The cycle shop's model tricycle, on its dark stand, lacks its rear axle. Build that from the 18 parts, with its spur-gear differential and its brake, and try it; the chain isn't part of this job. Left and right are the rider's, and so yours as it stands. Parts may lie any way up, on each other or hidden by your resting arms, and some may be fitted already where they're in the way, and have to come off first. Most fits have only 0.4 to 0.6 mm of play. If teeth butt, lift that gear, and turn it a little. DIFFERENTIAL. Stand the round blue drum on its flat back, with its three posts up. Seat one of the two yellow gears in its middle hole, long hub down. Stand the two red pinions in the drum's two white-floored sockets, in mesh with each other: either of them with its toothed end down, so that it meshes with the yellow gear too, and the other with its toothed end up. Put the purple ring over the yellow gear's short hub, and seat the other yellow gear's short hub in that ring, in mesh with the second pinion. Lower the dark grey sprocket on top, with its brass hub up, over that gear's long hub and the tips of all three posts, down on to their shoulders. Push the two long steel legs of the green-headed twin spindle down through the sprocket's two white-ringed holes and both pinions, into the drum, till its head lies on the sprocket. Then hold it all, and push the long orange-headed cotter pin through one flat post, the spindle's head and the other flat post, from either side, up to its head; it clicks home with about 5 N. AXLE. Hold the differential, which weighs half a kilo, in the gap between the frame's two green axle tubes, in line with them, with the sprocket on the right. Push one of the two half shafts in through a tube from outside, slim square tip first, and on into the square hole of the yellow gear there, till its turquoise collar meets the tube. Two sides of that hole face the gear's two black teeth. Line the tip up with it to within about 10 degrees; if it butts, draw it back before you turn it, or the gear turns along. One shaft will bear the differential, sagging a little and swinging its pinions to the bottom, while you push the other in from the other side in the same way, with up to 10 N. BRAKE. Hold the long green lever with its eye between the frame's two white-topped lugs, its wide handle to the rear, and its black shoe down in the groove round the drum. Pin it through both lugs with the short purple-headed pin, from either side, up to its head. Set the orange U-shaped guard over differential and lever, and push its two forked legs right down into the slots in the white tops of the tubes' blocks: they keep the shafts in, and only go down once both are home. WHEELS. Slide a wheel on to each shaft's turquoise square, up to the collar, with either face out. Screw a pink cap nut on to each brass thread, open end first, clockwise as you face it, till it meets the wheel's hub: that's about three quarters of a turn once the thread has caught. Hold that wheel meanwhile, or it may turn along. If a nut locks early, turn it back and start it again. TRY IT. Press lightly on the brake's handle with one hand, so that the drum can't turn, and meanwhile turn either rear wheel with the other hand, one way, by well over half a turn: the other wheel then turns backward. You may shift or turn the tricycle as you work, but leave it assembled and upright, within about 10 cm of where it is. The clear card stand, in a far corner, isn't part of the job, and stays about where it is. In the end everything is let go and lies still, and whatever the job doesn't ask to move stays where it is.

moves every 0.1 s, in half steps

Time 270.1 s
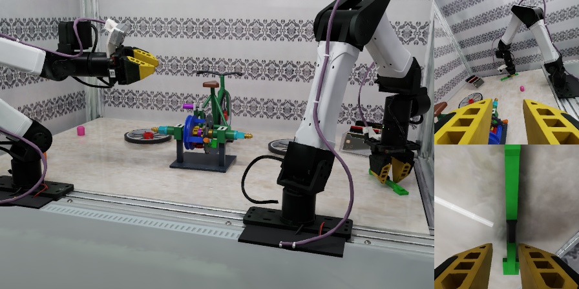C515 R602593520499600502598500518026 L467528533599501487487525404029

R512512504
R511512502
R510512503
R510512503
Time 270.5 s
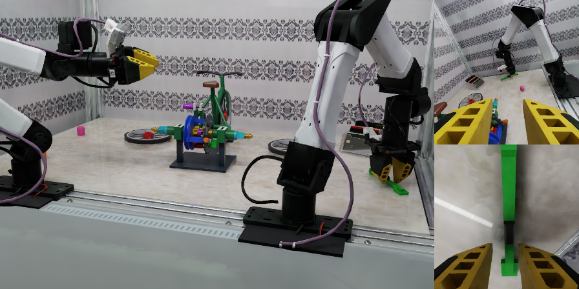C515 R603594520500600503598500517026 L467528533599501487487525404029

R507510502
R505506502
hold
hold
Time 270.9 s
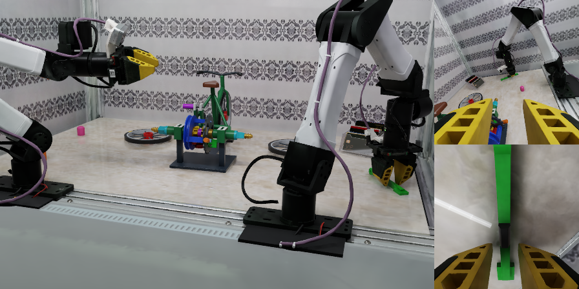C515 R604595520500600503598499518026 L467528533599501487487525404029

hold
R496500501499498503474
R495500504499498503474
R495500504499498503490
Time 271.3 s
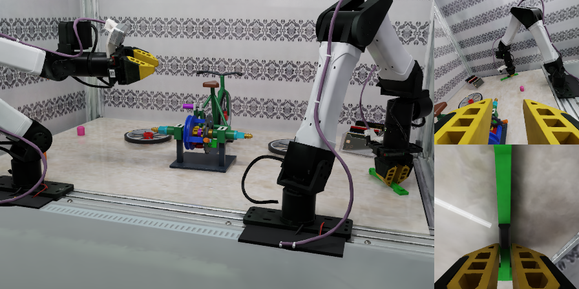C515 R604595520500600503598499519010 L467528533599501486487525404029

R497500503499500503491
R497500503499500503491
R497500503
R497500503
R497500503
R497500503
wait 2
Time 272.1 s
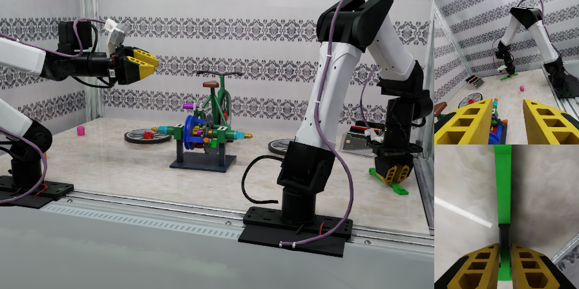C515 R604595520500600503598500519010 L467528533599501486487525404029

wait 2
R495478498
R493456498501498502491
R471440502506490504491
R455428509512484504491
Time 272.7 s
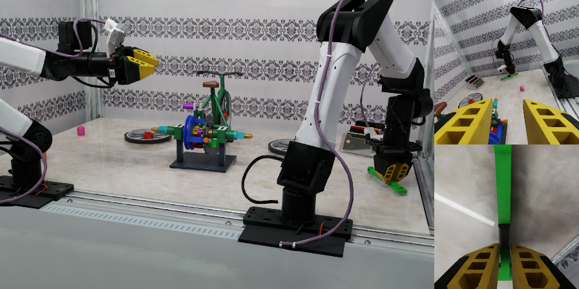C515 R602593519496600501598504519010 L467528533599501486487526404029

R412416516521470505491
R378406521529458505491
R346408519533450510491
R334414517532446514491
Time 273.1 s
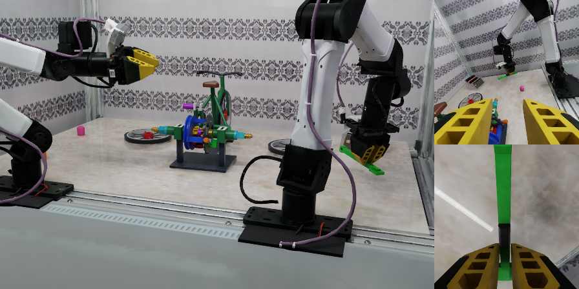C515 R585581523492599512592503538010 L467528533599501486487526404029

R332420516533446516491
R329424515533446516491
R329422513536446517491
R331422512536446517491
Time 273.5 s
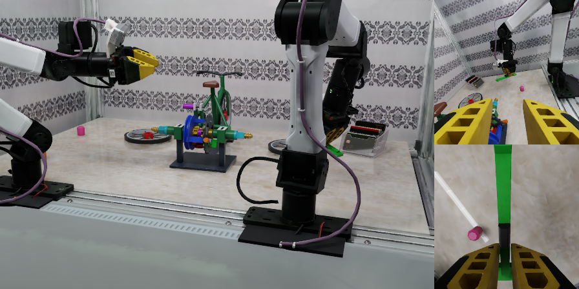C515 R560570527480595522577501563010 L467528533599501486487526404029

R333422511536448517491
R333424511536448519491
R334424511536450519491
R336422510536452519491
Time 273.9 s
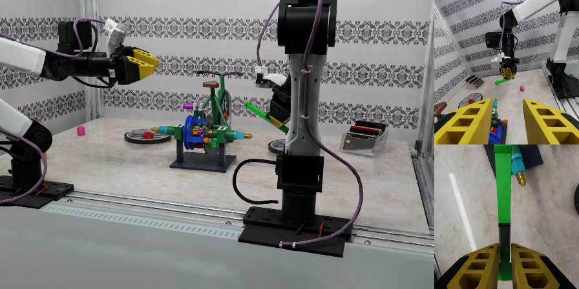C515 R534561529466590527554495584010 L467528533599501486487526404029

R338418514537452521491
R340410521541454522491
R345400530546456522491
R349394535548458523491
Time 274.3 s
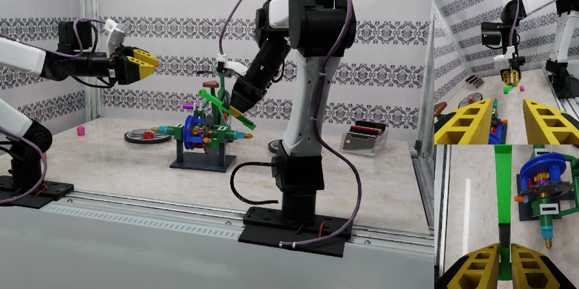C515 R509554529452585523528489596010 L467528533599501486487526404029

R371402532542464524491
R390416532535470522491
R431438528527484518491
R459448523524492515491
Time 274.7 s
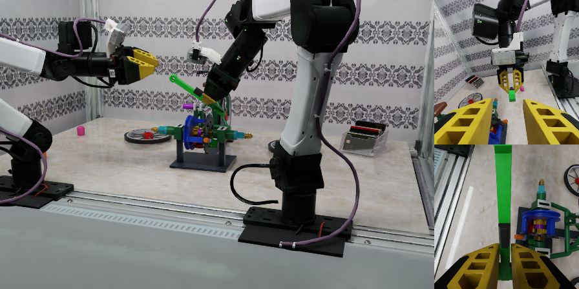C515 R495548531444580522513482597010 L467528533599501486487526404029

R479452518522498514491
R482454517520498514491
R482454517519498512491
R482454517519498512491
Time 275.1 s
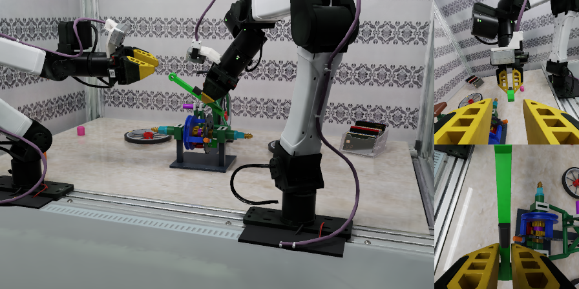C515 R494547532443579524514481597010 L467528533599501486487526404029

R486458513518498511491
R488466508516498509491
R495476504511500507491
R498484501506500504491
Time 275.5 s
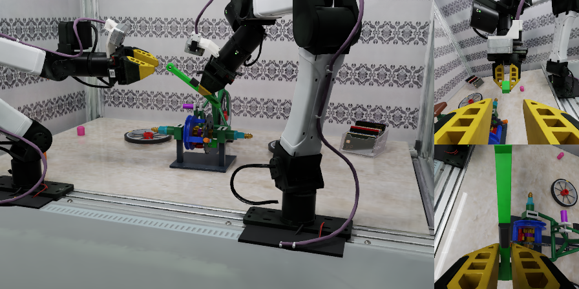C515 R492542533439574529514475596010 L467528533599501486487526404029

R500496500
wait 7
L513498502
L527494503501498497500
L527492503
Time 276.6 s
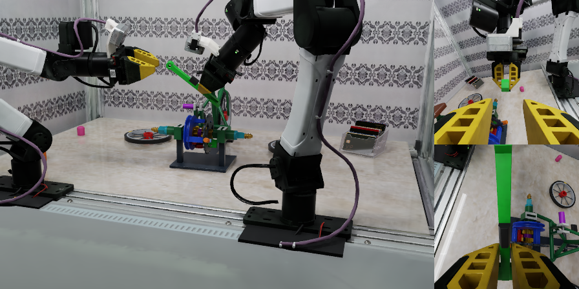C515 R492542533439574529514474596010 L468528532599501486486525404029

L531488504
L530482507502496495500
L531480504502496493500
L523478505504496492500
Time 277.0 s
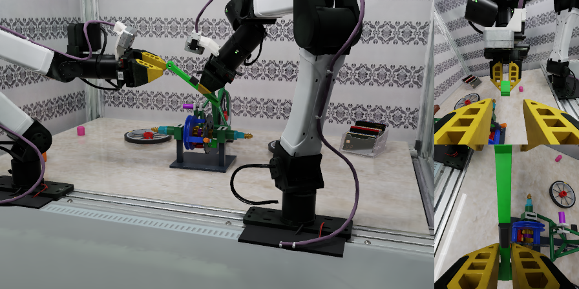C515 R492542533439574529514474596010 L472529533599502485485524404029

L522480503502496495500
L522480501502496495500
L525482498502498495500
L525486500
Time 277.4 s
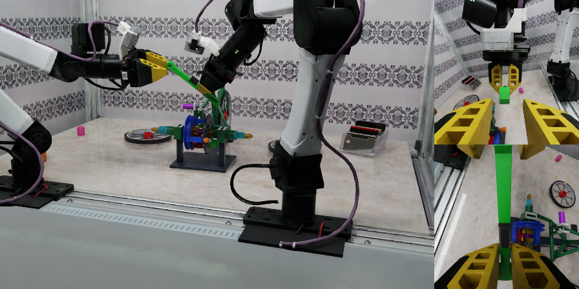C515 R492542533439574529514474596010 L474529532599502484484524404029

L522486501
L518482502502496495500
L511480502502496495500
L510480503502496495500
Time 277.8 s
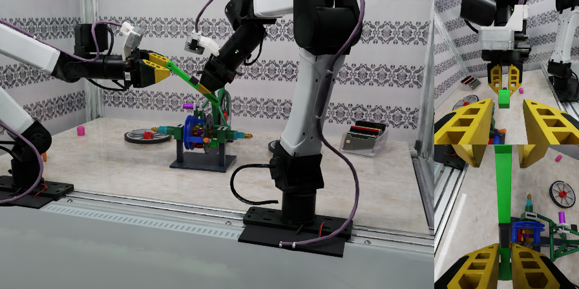C515 R492542533439574529514474596010 L476529532599502485485524404029

L510482503502498495500
L509484501
L507486502
L504492501
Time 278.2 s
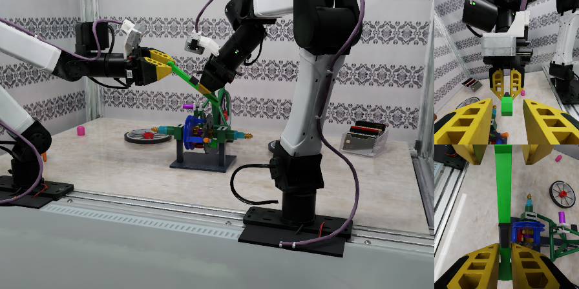C515 R492542533439574529514474596010 L477528532599500485486526404029

L503496501
hold
L500500500498500501470
L500500500498500501470
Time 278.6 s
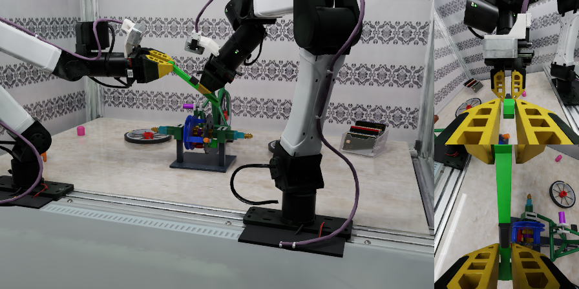C515 R492542533439574529514474596010 L477527532599500486486526404011

L500500500498500501488
L500500500498500501491
L500500500498500501491
L500500500498500501491
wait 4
R499502498500500500516 L499500503
R500500500500500500516 L499500504500498500491
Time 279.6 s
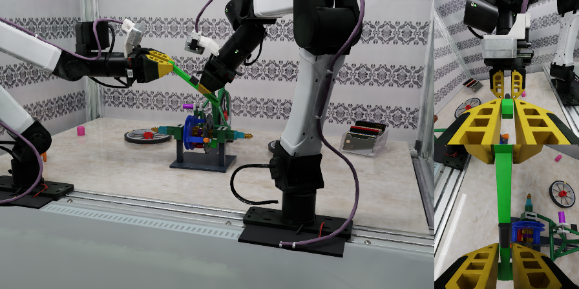C515 R492542533439574529514474596018 L477527532599500486486525404010

R501502497497500499513
R501504496 L499504503
R508494493 L499504503
R516482492 L498504501
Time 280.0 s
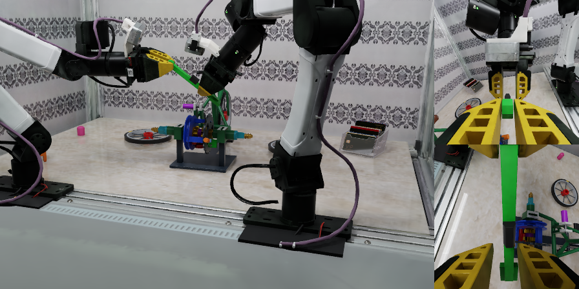C515 R492542532440575527514476596024 L477527532599500486487525404010

R522474490 L499508503497498503491
R525462493 L499512504493498505491
R524456490507502502500 L500518506477494512491
R521454486507504502500 L501524508458492521491
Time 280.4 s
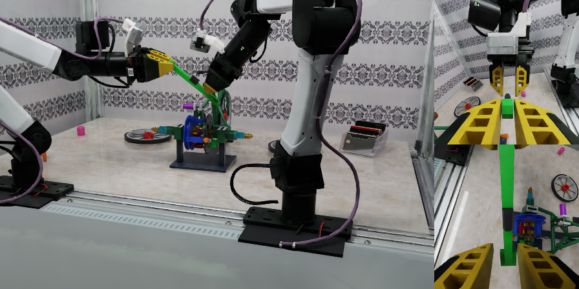C515 R496541532441576527515477596024 L477528533599501488488520403010

R521454482509506501500 L501528510436488530491
R526450483511508501500 L501526510419486536491
R528450484513510500515 L501526510408482540491
R531452485512514498515 L499532511399480544491
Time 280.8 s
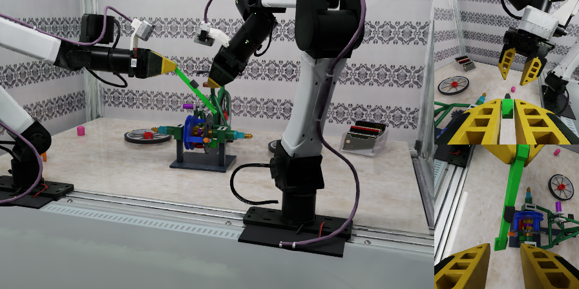C515 R498536529442575530517476595035 L478528535599512493495484401010

R531456487511516496508 L498538511394480547491
R534458488511518496500 L498544513390478549491
R536458488511520496500 L498550513389478551491
R538458487511520494500 L496552512387478554491
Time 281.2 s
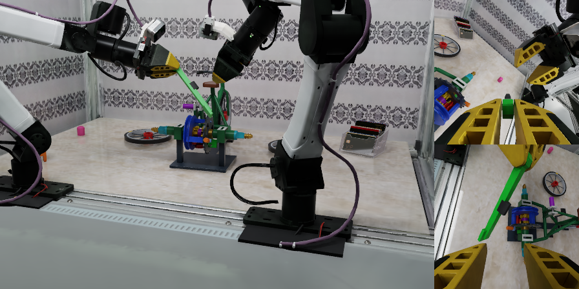C515 R502533527445576535521472594038 L480530538596528493513439421010

R549456487512528492500 L493550511387478552491
R557454487511534490500 L491546510387478552491
R577436478519554487500 L490544501385482548491
R591418470526570485500 L490540495385484548491
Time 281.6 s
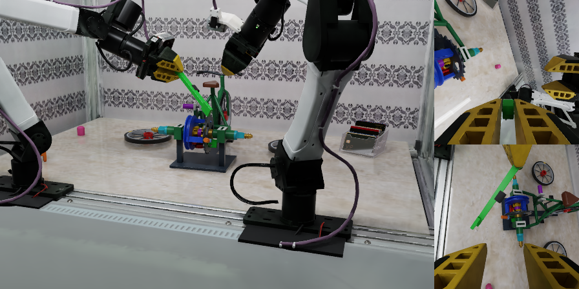C515 R509527524455576547534466588038 L481534543589545488538415463010

R567430462531576487500 L489536493385484546491
R536454456532574489500 L488532489384484544491
R494496464525564491500 L488528489388484543491
R481530481521564493500 L488524489391486540491
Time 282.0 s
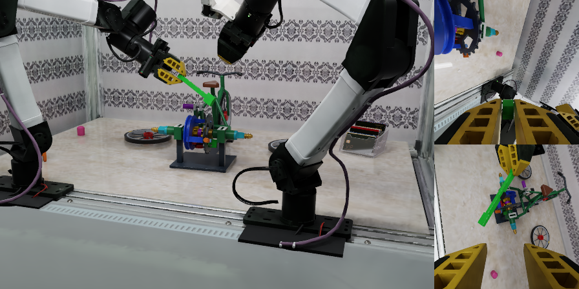C515 R507521513469571563546453576038 L482537546581553475557418511010

R485540501518562492500 L490520489406488533491
R489532512521560493500 L487516487421492527491
R503512520521554499500 L485510480443496518491
R510502518522544503500 L486504477459500510491
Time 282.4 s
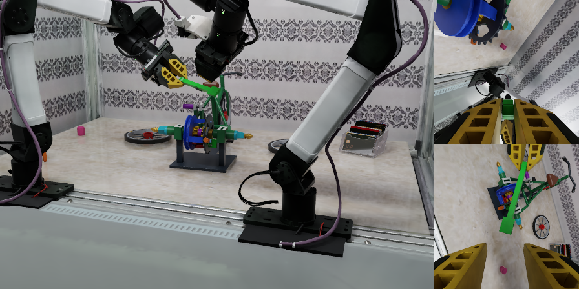C515 R500529512486571569554447566038 L482539548577553465564433538010

R513498513520536504500 L485502476472504505491
R510498509518530502500 L488502479478504503491
R505504507516526499500 L489502481482504502491
R503506508516524499500 L490500482482504502491
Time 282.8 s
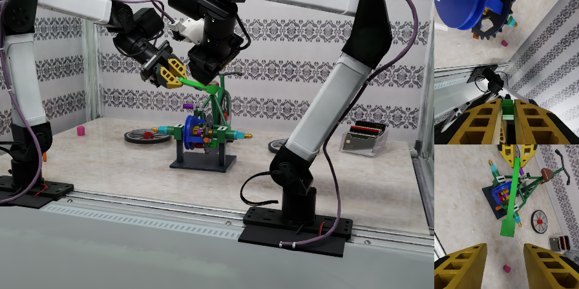C515 R498530511492569572560445558038 L482539547577552462564436542010

R504504505516522499500 L491502486484504501491
R504504505516522497500 L492502490488504502491
R502504506515518495500 L495502493494502500491
R501502504515516495500 L499502496
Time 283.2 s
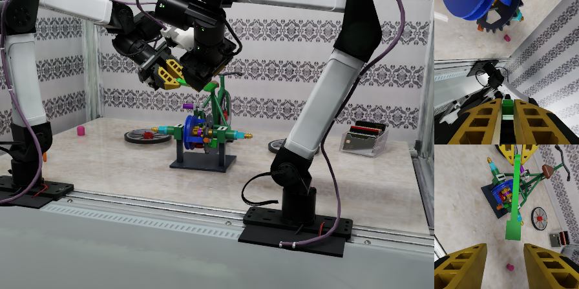C515 R496533511498568574562444554038 L481539545576550458565439545010

R506494506516514497500
R511490507515512499500
R514486510515510499500
R514484510515508499500
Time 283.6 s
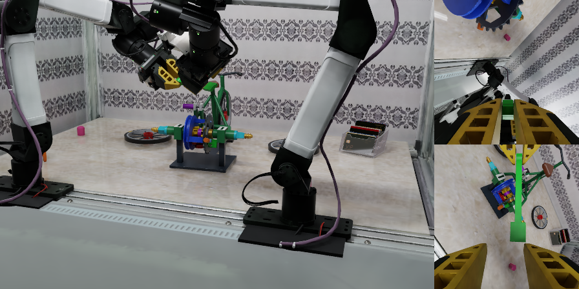C515 R495534510499567574564443552038 L481539545576550458565439545010

R514484510514506497500
R514484510514506497500
R511486509512506498500
R510490505508504499500
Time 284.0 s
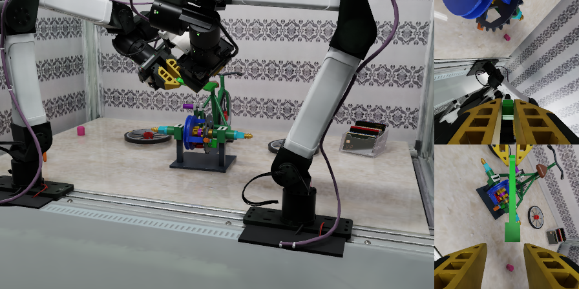C515 R496533511501564577565441548038 L481539545576550458565439545010

R508494504506502500500
R504496501
hold
hold
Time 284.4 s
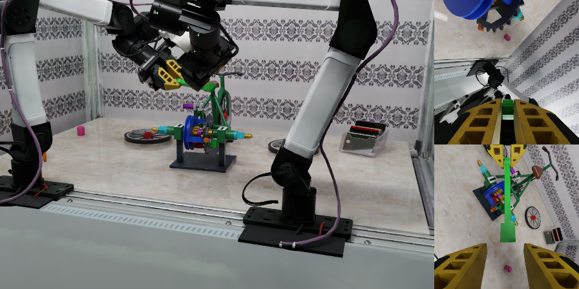C515 R496532512502562578565440546038 L481539545576550458565439545010

hold
hold
hold
hold
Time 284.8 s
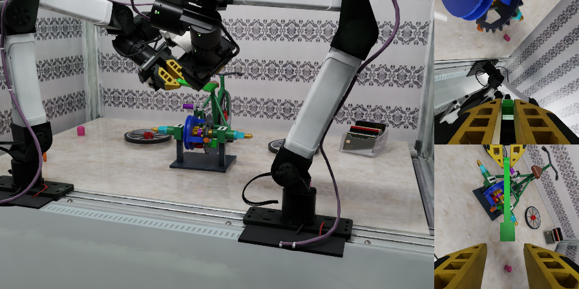C515 R496532511502562579565440546038 L481539545576550458565439545010

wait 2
R500510513
R500516525498496501500
R502520531
R495516534500496506500
